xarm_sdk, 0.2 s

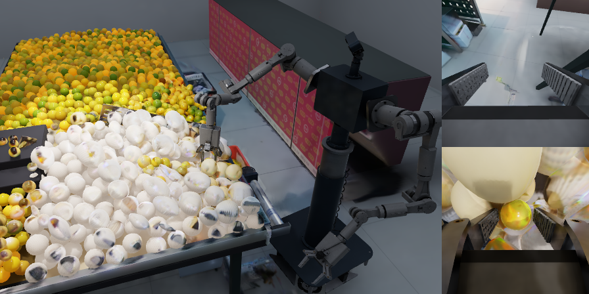R 636 -235 81, 6 0 -100, 74 -67 4, 58. L 536 438 -96, 75 0 -66, 1 -100 2, 81. Base. Head -37 34. Camera 1272 1060 1150, -40 -73 -56, -88 48 0
right.set_servo_cartesian([635.6, -235.0, 80.9, 177.6, -2.1, 47.6])
right.set_gripper_position(610)
left.set_servo_cartesian([535.6, 437.7, -96.2, 178.1, -48.9, 2.3])
left.set_gripper_position(850)
base.move(0.0, 0.0, 0.0)
head.move(-37.3, 34.4)

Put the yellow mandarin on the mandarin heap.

right.set_servo_cartesian([635.6, -234.9, 78.2, 177.7, -1.6, 47.0])
right.set_gripper_position(634)
left.set_servo_cartesian([535.9, 437.3, -96.2, 178.1, -49.0, 2.2])
base.move(0.0, 0.0, -0.1)
head.move(-37.2, 34.4)
